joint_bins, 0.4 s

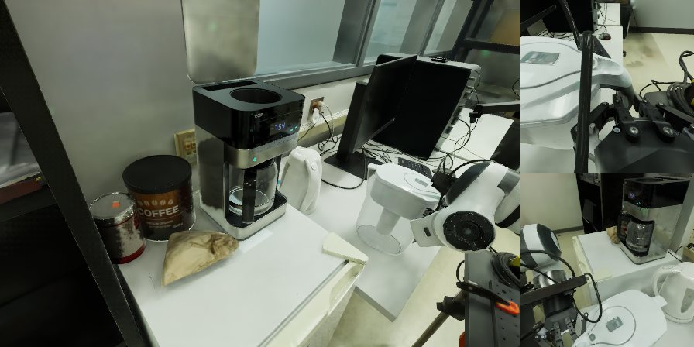R joints -19 18 8 -157 -92 118 -5, 279 -236 182, -9 -86 -51, -99 11 0, 25. Camera 436 523 645, 46 -70 -55, -81 -59 8

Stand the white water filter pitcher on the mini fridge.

136 119 133 129 151 107 138 0
